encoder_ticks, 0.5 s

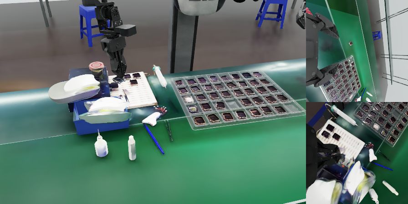R joints -88 -103 111 -131 -65 55 8, 246 -415 117, 16 12 -98, 57 -82 0, 2. L joints 33 9 61 -139 0 45 -76, 267 459 247, 76 -28 -59, -36 -93 -2, 92. Camera 1150 -482 650, -78 18 -60, 22 98 0
1049,871,3307,559,1306,2679,2142,2,2418,2147,2741,463,2050,2555,1182,92

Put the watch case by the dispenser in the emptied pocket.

1028,839,3252,519,1294,2738,2173,0,2418,2147,2741,463,2050,2555,1182,92
